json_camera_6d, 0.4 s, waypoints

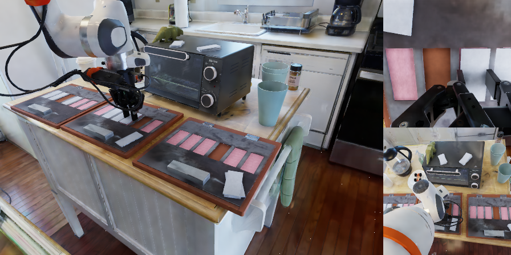R -206 -40 809, 3 85 52, -84 -26 48, 34. Camera 410, -3 -85 -52
{"arm": {"position": [-0.206, -0.040, 0.809], "rotation": [-0.548, 0.454, -0.703, -0.836, -0.264, 0.482], "gripper": 0.034}}

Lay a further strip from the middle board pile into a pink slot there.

{"arm": {"position": [-0.204, -0.040, 0.808], "rotation": [-0.549, 0.455, -0.702, -0.835, -0.261, 0.484], "gripper": 0.005}}
